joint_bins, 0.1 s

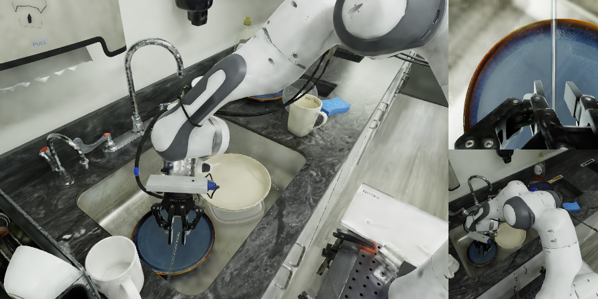R joints -16 48 24 -106 15 132 46, 528 173 -108, -33 46 -82, 82 58 -1, 29. Camera 205 449 542, 44 -63 -64, -80 -60 5

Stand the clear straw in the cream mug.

128 128 128 128 128 128 128 1
